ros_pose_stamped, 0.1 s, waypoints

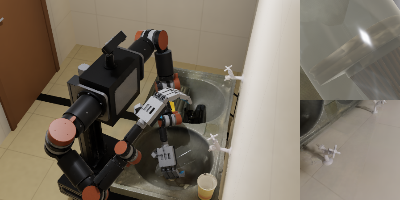R 462 -123 469, 47 44 -77, -66 -40 -63, 109, tips -101 -43 147, -144 -175 141, -114 -189 139, -86 -207 137. L 419 45 -154, 17 69 -71, 86 -46 -24, 79, tips -101 54 142, -121 150 144, -91 163 142, -61 175 139. Base. Head 0 43. Camera 968 -1259 1720, -34 64 -69, 88 47 0
right_pose: {position: {x: 0.4620, y: -0.1226, z: 0.4692}, orientation: {x: -0.831, y: 0.441, z: -0.111, w: 0.322}}
right_gripper: {position: 0.1093}
right_thumb: {thumb_x: -0.1009, thumb_y: -0.0432, thumb_z: 0.1470}
right_index: {index_x: -0.1442, index_y: -0.1748, index_z: 0.1406}
right_middle: {middle_x: -0.1135, middle_y: -0.1890, middle_z: 0.1392}
right_ring: {ring_x: -0.0855, ring_y: -0.2067, ring_z: 0.1368}
left_pose: {position: {x: 0.4189, y: 0.0452, z: -0.1543}, orientation: {x: -0.815, y: -0.437, z: -0.254, w: 0.284}}
left_gripper: {position: 0.0789}
left_thumb: {thumb_x: -0.1015, thumb_y: 0.0537, thumb_z: 0.1416}
left_index: {index_x: -0.1213, index_y: 0.1503, index_z: 0.1441}
left_middle: {middle_x: -0.0913, middle_y: 0.1630, middle_z: 0.1424}
left_ring: {ring_x: -0.0613, ring_y: 0.1750, ring_z: 0.1386}
base: {forward: 0.0000, left: 0.0000, turn_left: 0.000}
head: {pan: 0.001, tilt: 0.750}

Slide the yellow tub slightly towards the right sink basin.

right_pose: {position: {x: 0.4618, y: -0.1225, z: 0.4690}, orientation: {x: -0.831, y: 0.440, z: -0.110, w: 0.321}}
right_thumb: {thumb_x: -0.1009, thumb_y: -0.0431, thumb_z: 0.1470}
right_index: {index_x: -0.1443, index_y: -0.1749, index_z: 0.1406}
right_middle: {middle_x: -0.1136, middle_y: -0.1890, middle_z: 0.1392}
right_ring: {ring_x: -0.0856, ring_y: -0.2068, ring_z: 0.1368}
left_pose: {position: {x: 0.4189, y: 0.0452, z: -0.1543}, orientation: {x: -0.814, y: -0.437, z: -0.258, w: 0.283}}
left_gripper: {position: 0.0935}
left_thumb: {thumb_x: -0.1017, thumb_y: 0.0524, thumb_z: 0.1422}
left_index: {index_x: -0.1251, index_y: 0.1562, index_z: 0.1440}
left_middle: {middle_x: -0.0957, middle_y: 0.1704, middle_z: 0.1426}
left_ring: {ring_x: -0.0655, ring_y: 0.1826, ring_z: 0.1394}
base: {forward: 0.0000, left: 0.0000, turn_left: 0.001}
head: {pan: 0.000, tilt: 0.743}
